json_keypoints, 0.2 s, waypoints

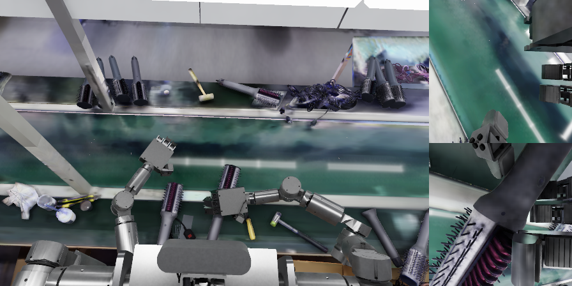R 326 -53 75, 24 11 -96, -30 -94 -18, 37, tips -59 -69 134, -70 -118 137, -41 -125 130, -6 -90 63. L 500 206 132, -2 15 -99, 100 2 -2, 61, tips -58 76 133, -68 144 127, -47 172 130, -11 105 33. Camera -14 -9 1227, 48 -1 -87, 3 -100 2
{"right": {"points": [297.0, -65.5, 190.4, 334.8, -26.1, 79.9, 317.7, -79.2, 69.6], "thumb": [-59.1, -68.6, 134.2], "index": [-70.4, -117.6, 137.2], "middle": [-41.4, -124.7, 129.6], "ring": [-5.7, -89.9, 63.4]}, "left": {"points": [501.9, 187.2, 250.0, 540.3, 206.5, 130.8, 458.8, 205.0, 132.2], "thumb": [-57.5, 76.5, 133.1], "index": [-68.2, 143.7, 127.2], "middle": [-47.3, 172.1, 130.0], "ring": [-10.9, 104.9, 33.1]}}

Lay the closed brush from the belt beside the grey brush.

{"right": {"points": [288.6, -61.7, 182.9, 322.7, -30.6, 70.1, 311.7, -71.1, 63.6], "thumb": [-59.1, -68.0, 134.9], "index": [-70.1, -116.9, 136.8], "middle": [-41.3, -124.5, 129.5], "ring": [-5.8, -89.8, 62.9]}, "left": {"points": [501.7, 187.2, 249.8, 540.5, 206.6, 130.6, 458.2, 205.1, 132.0], "thumb": [-57.4, 77.1, 132.6], "index": [-68.1, 143.3, 127.1], "middle": [-47.1, 171.7, 129.9]}}
